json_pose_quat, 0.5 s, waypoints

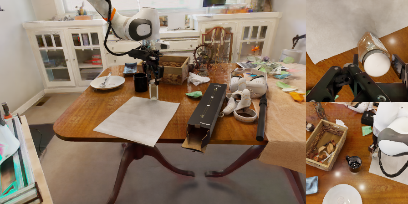R 680 75 102, 0 -1 -100, -11 99 -1, 57. Camera 135 -682 470, 51 72 -46, 80 -60 -4
{"arm": {"position": [0.680, 0.075, 0.102], "rotation": [0.002, 0.053, -0.999, 0.004], "gripper": 0.057}}

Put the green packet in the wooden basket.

{"arm": {"position": [0.694, 0.066, 0.144], "rotation": [-0.022, 0.085, -0.996, 0.000], "gripper": 0.064}}
